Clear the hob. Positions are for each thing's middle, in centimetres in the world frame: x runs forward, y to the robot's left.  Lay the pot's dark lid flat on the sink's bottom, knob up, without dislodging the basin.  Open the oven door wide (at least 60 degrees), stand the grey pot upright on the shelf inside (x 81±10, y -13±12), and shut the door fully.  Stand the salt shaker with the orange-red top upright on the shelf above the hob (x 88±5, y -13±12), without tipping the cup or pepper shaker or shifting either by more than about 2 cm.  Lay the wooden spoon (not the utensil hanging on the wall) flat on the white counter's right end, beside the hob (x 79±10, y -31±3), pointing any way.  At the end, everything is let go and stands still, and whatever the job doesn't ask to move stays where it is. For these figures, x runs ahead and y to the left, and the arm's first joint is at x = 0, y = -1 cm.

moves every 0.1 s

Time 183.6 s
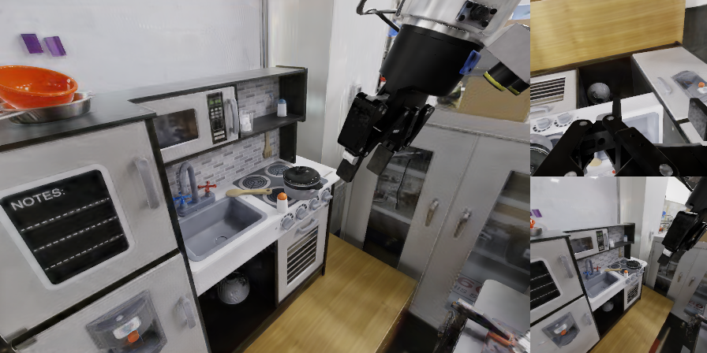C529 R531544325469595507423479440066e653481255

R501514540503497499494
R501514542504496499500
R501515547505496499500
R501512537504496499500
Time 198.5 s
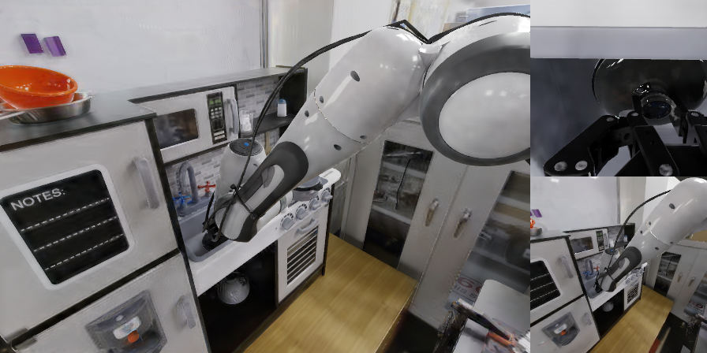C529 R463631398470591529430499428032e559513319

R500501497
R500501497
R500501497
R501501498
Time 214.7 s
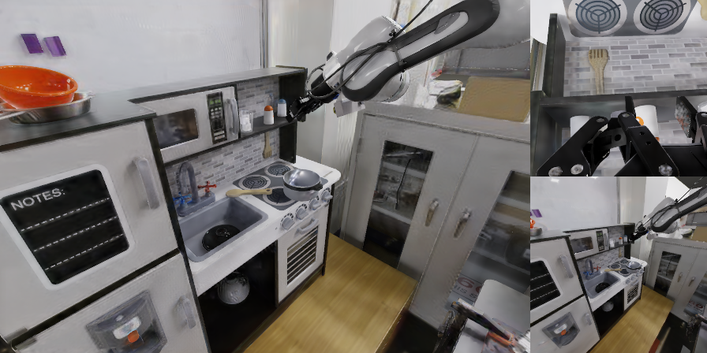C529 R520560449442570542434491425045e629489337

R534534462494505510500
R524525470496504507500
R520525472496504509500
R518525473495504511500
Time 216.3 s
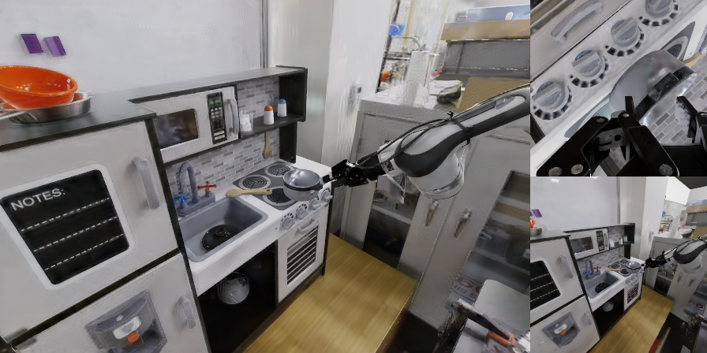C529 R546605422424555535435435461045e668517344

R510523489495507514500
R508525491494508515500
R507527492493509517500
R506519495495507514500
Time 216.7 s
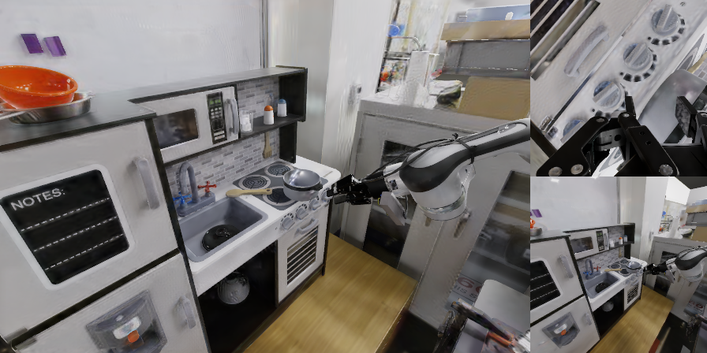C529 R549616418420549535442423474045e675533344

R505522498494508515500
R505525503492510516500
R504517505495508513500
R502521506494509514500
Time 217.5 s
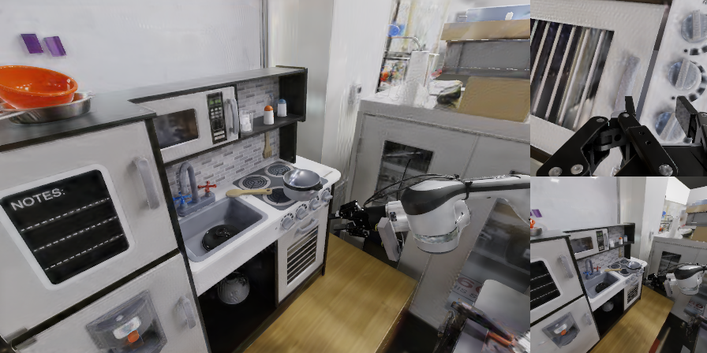C529 R551639416415538537461408504045e682567338

R498519510491511512500
R497503511496508508500
R499492510499505505500
R502490510501504503500
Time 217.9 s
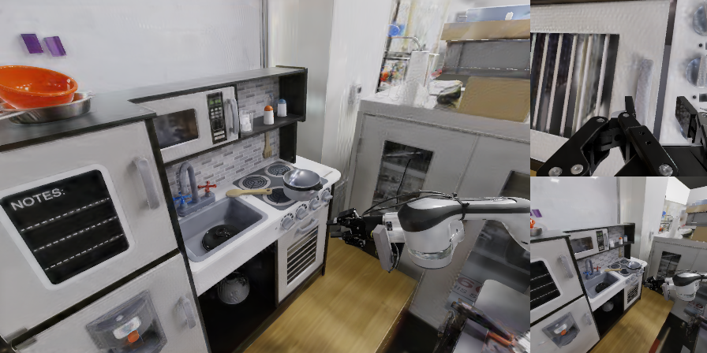C529 R549645417414534539469406513045e681578335

R504490509501503501500
R503490508501502501500
R502492506
R502493504
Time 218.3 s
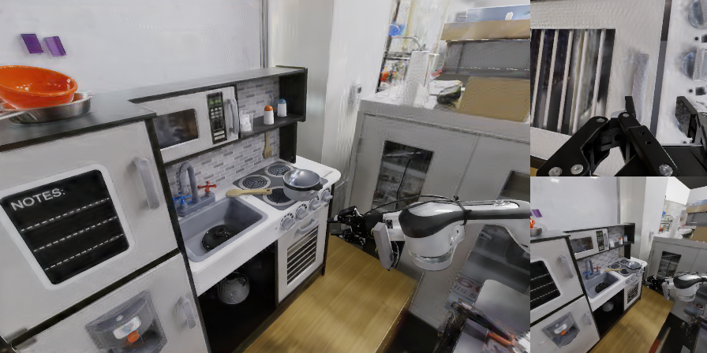C529 R550643418415533541470406513045e681578335

R501495502
R501497501
hold
hold
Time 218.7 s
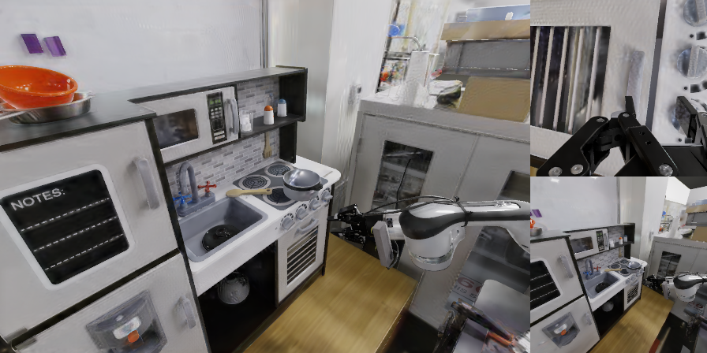C529 R550642419415532541471405513045e681578335

hold
hold
R500502498499496501500
R500501496497492501500
R499502496498493504500
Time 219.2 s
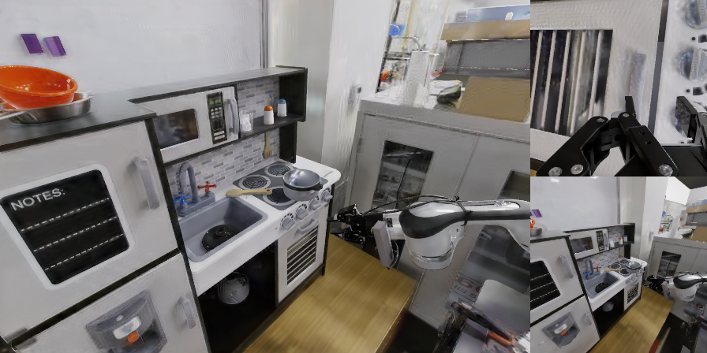C529 R550643418414533539470406514045e681577335

R500500496499490507500
R499497494499487509500
R497494490500483512500
R499491491500483514500e504485502
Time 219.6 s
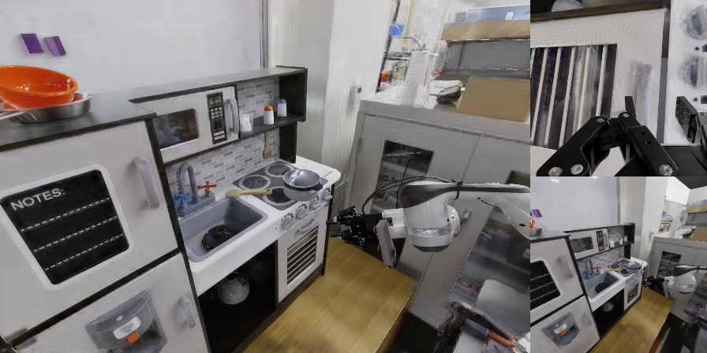C529 R549645417408530526473405516045e682575336

R501492494500488511500e503487502
R501491496502493508500
R498490497502496505500
R495491496502497504500
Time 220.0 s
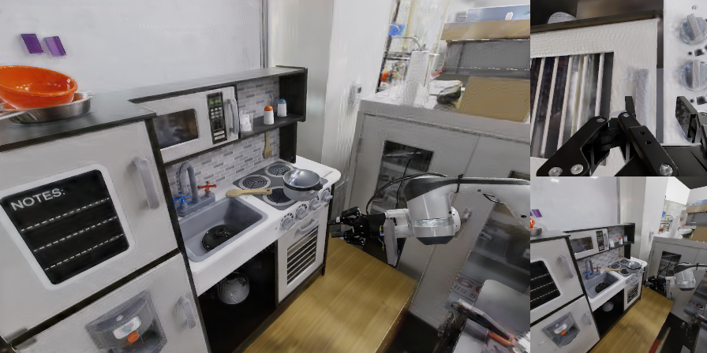C529 R550645417406526521477404515045e683572336

R495492496502497503500
R495492496502497503500
R498494498502498503500
R500496499
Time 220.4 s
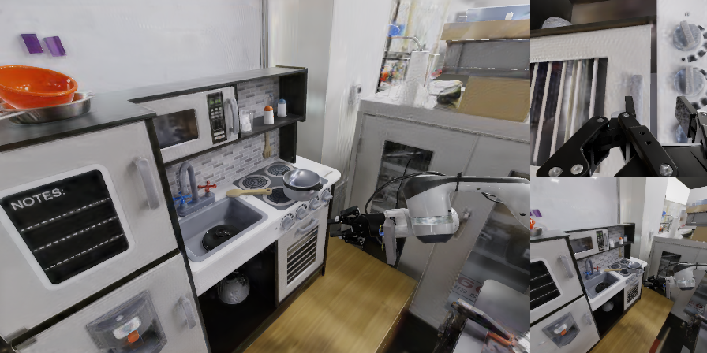C529 R549644416405523519479403514045e682572336

hold
hold
hold
hold
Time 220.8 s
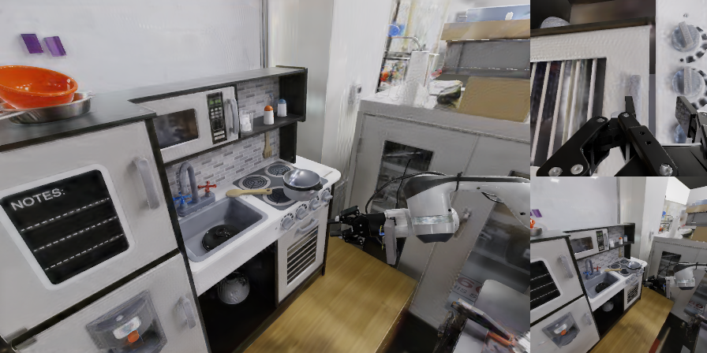C529 R549643416404522519480403513045e682572337

hold
Re498488507
Re494476514
Re490464522
R499501500501499497500e485456527
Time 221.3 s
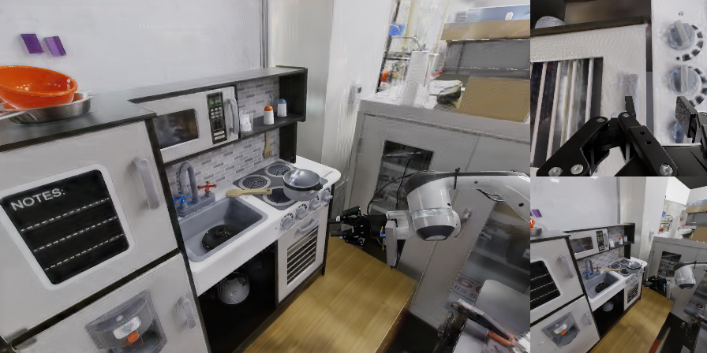C529 R550643416404520520483402514045e681567339

R498501501501498497500e481452529
R498502500500498497500e478452528
R501504498e477454525
R503507497e476456522
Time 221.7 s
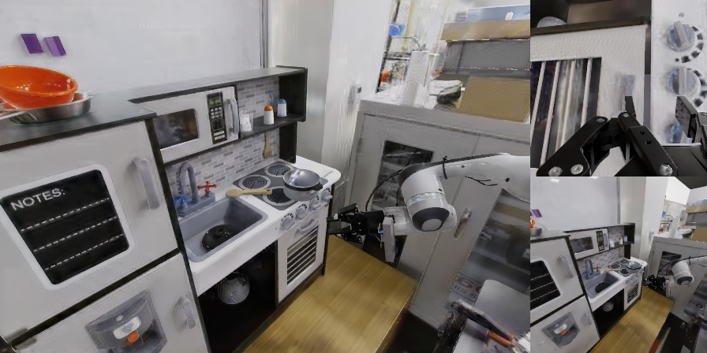C529 R548642417404522518480403513045e675554347

R505506497e476460519
R504505498e474462517
R502503499e472464516
R499502499e469465516
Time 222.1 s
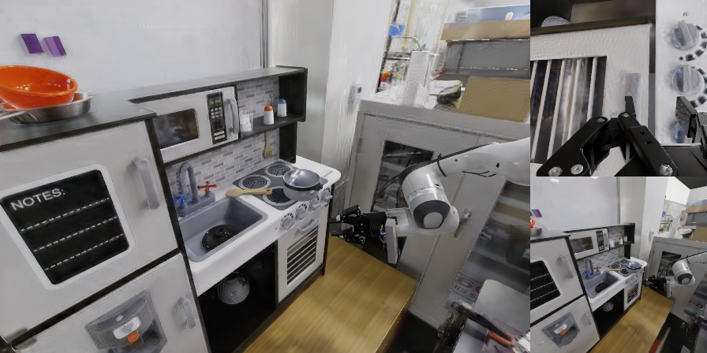C529 R550643416404523518479403513045e669543352

R497501499e465466516
R497500498e462466515
R498500498e460467513
Re459469511
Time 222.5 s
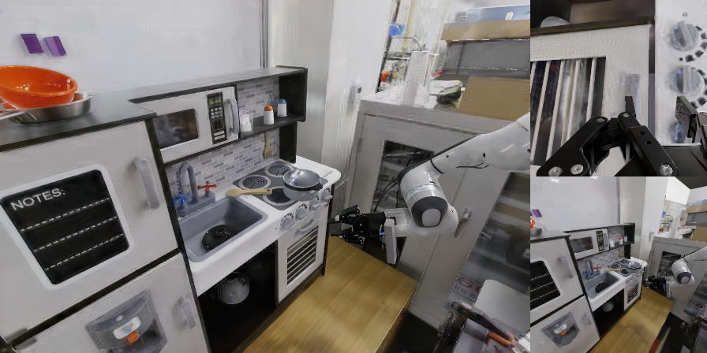C529 R549643416404523518480403513045e657532356

Re458472510
R501502499e458475508
R501502498e457478507
R500503498e455481506
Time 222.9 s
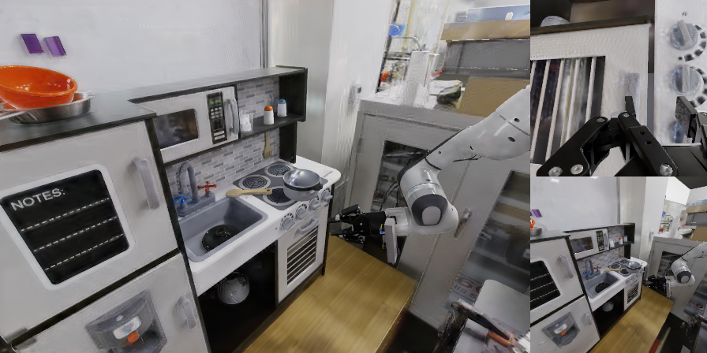C529 R549643417404523519479403513045e646525359

R499503498e454483505
R499502498e452485504
R499502498
hold
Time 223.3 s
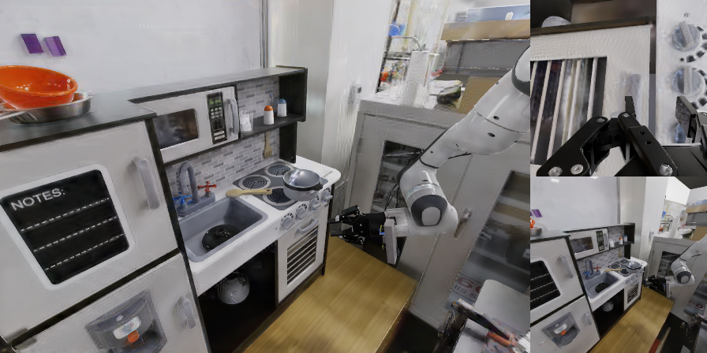C529 R549643416404523518479403513045e633520360

hold
R503500500
R503501500
R501501499
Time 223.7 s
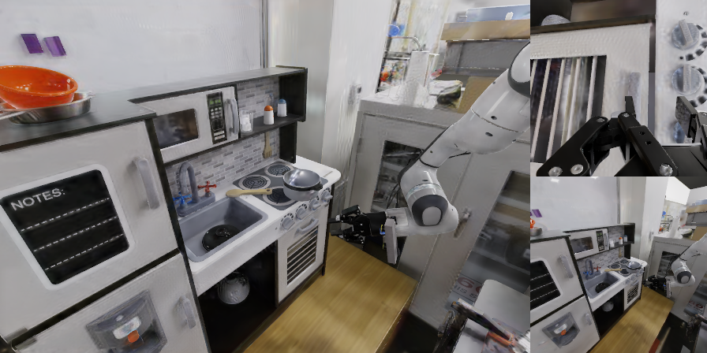C529 R550643417404523519479403512045e631519360

R498501498
R497501497
R497501497
R498501498
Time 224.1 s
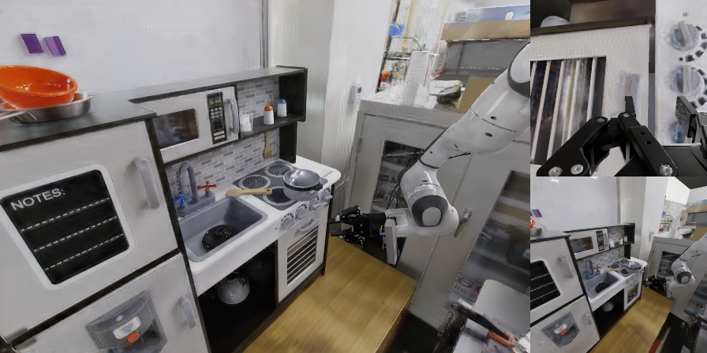C529 R549643416404523519480403513045e631519360

hold
hold
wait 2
R497507506500507499500
R492512511499513499500
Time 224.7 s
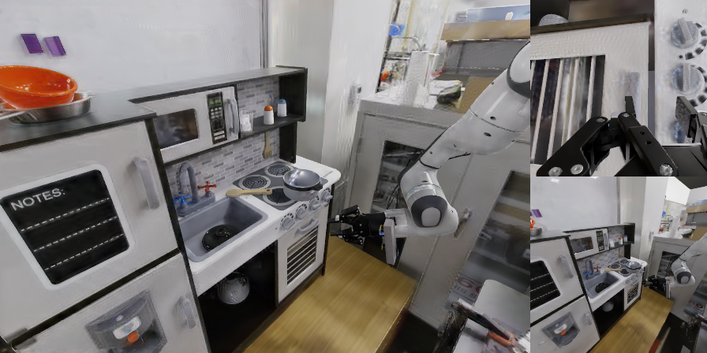C529 R549643417405522522481403514045e630520360

R483520516499519497500
R476525517499519496500
R476523514500515496500
R476518512500509497500
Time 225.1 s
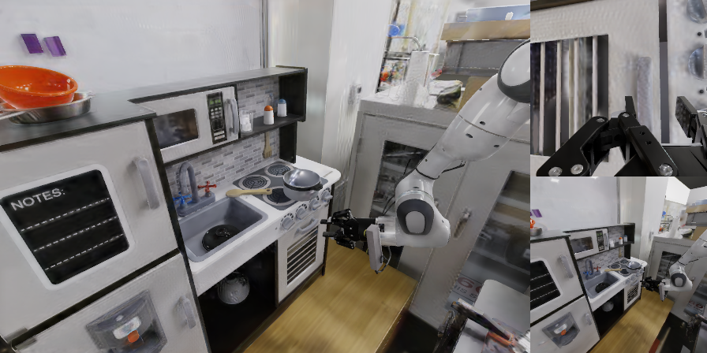C529 R544648421411525539482404520045e627522361

R479514514501505498500
R481511516501503498500
R483510516
R484509514
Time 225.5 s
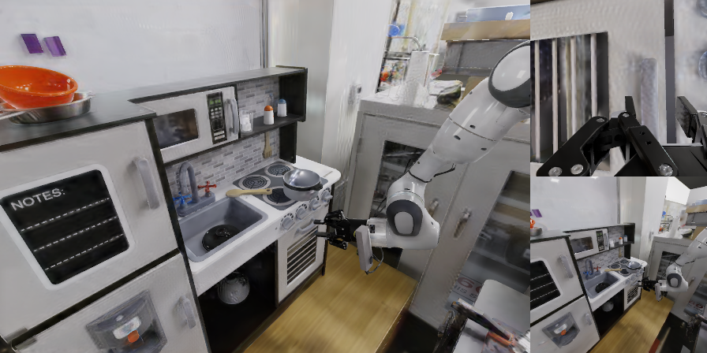C529 R539649424413525542482404520045e625524362

R485509512
R487509510
R487509510
R488509510
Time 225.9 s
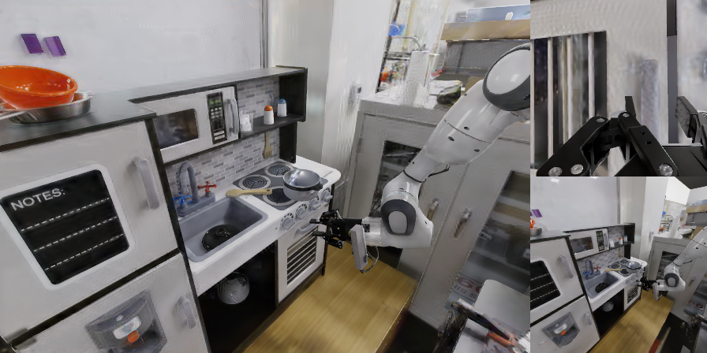C529 R536650426413525542482404520045e623526362

R489508509500501499500
R491508508
R493507506
R495507506
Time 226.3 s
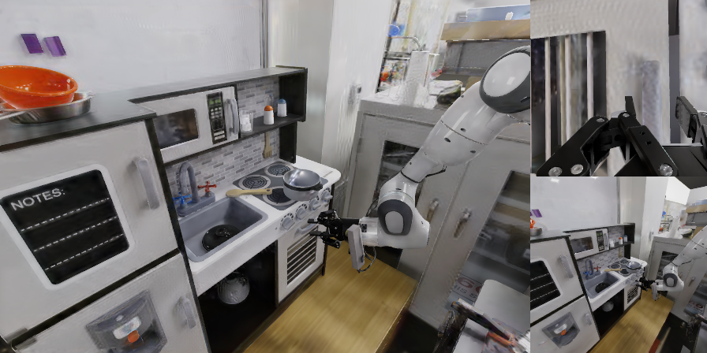C529 R535651426413525542482404520045e622527363

R496506505
R496506505
R496506505
R496505504
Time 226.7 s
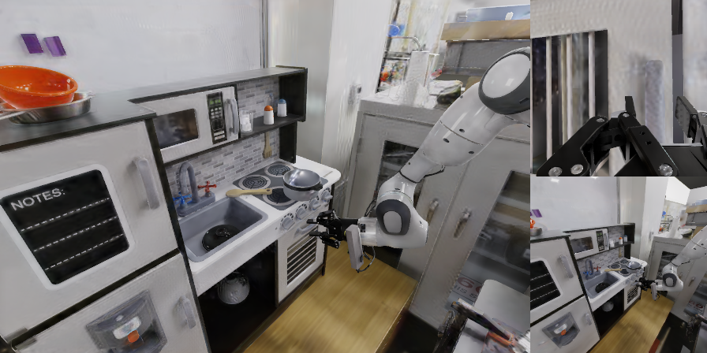C529 R534652427413526542481404520045e622527363

R498503503
R500502502
R502500501
R502499501
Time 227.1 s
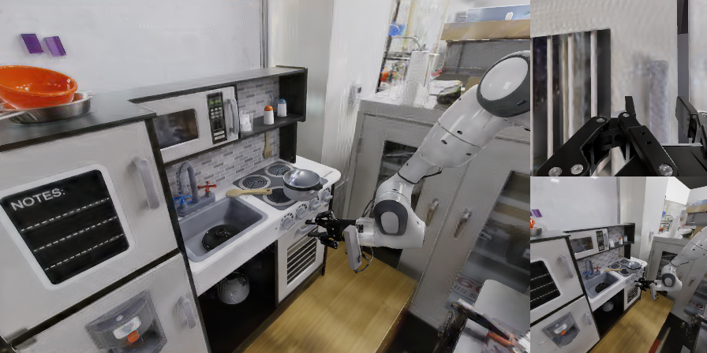C529 R533653428413526542481404520045e622529363

R502498500
R501498500
hold
hold
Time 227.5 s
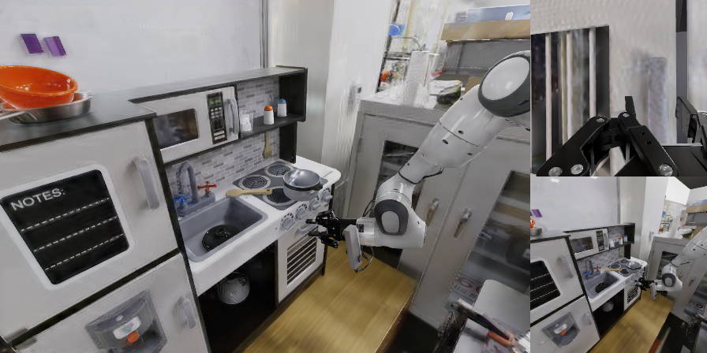C529 R534652428414526543481404520045e623529363

R500500498
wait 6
R500500499500500500460
R501499499500500500460
R501499500500500500460
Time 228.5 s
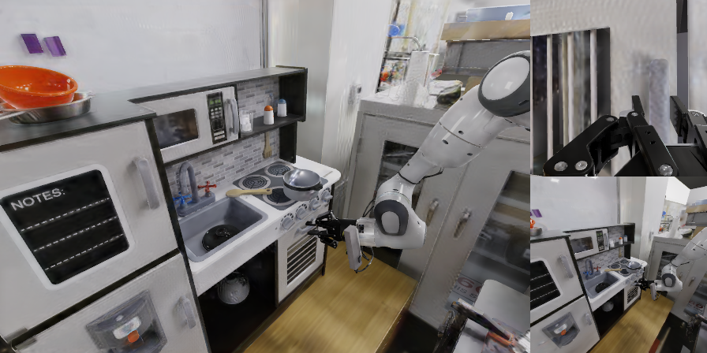C529 R533652428413526543481404520027e623529363

R501499500500500500469
R501501499500500499478
R502502499500500499481
R502502499500500499481
R502502499500500499481
R502502499
R502502499
R502502499
R502502499
R515502492502497498490
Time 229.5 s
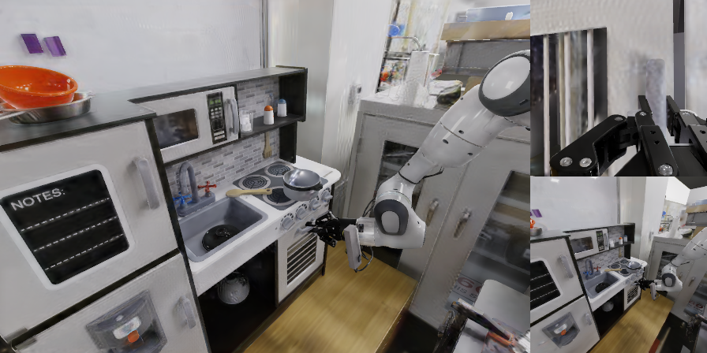C529 R533652428413525543482404520020e623528363

R528502485504494496490
R531502483504493496490
R541502483505491496490
R547502484506490496490
